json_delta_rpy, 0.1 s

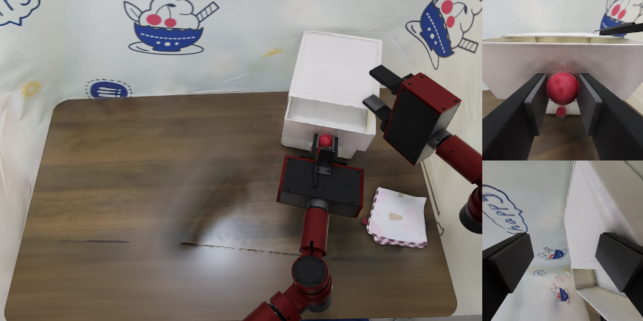R 573 18 269, 83 53 -18, -15 -10 -98, 66. L 491 108 189, 96 -19 -21, -19 -98 1, 28. Camera 152 247 831, 42 4 -91, 3 -100 -3

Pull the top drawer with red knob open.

{"left": {"position": {"x": -5.5, "y": 1.1, "z": 0.0}, "grip": 0.30}}
